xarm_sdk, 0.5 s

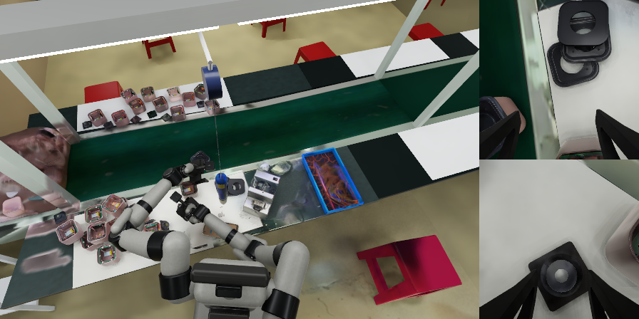R 372 287 31, 32 55 -77, 87 -48 2, 45. L 511 179 144, 26 -48 -84, -96 -20 -18, 66. Camera -82 -20 1304, 51 3 -86, 8 -100 2
right.set_servo_cartesian([372.3, 287.4, 30.7, 178.5, -39.3, 62.0])
right.set_gripper_position(425)
left.set_servo_cartesian([510.7, 179.1, 144.3, -167.6, -30.8, -84.5])
left.set_gripper_position(625)

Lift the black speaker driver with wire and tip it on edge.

right.set_servo_cartesian([372.4, 289.2, 29.7, 178.8, -39.8, 61.9])
right.set_gripper_position(146)
left.set_servo_cartesian([510.6, 179.1, 144.1, -167.5, -30.8, -84.6])
left.set_gripper_position(638)
